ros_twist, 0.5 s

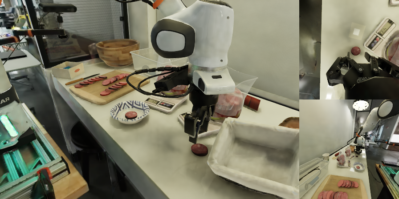R 400 -429 61, 0 2 -100, 99 13 0, 64. Camera 1 -667 416, 59 66 -47, 73 -68 -3

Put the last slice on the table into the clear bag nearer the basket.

twist: {linear: {x: 0.000, y: -0.001, z: -0.001}, angular: {x: 0.01, y: 0.00, z: 0.00}}
gripper: {position: 0.064}
